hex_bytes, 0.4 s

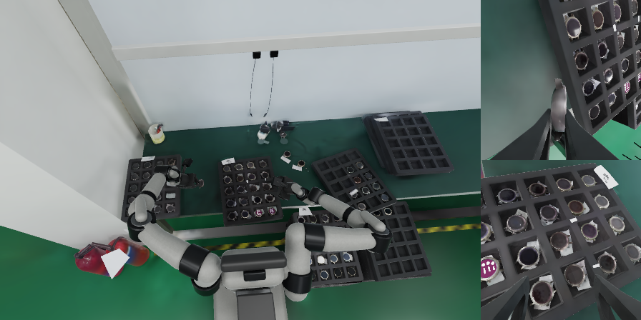R 145 1172 492, -69 65 31, 25 -18 95, 57. L -229 1166 513, 56 82 16, 83 -53 -18, 11. Camera 1316, -1 87 49, 100 1 0

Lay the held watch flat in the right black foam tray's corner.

A237A8A038718F46B55C882F93692470774C855FFF
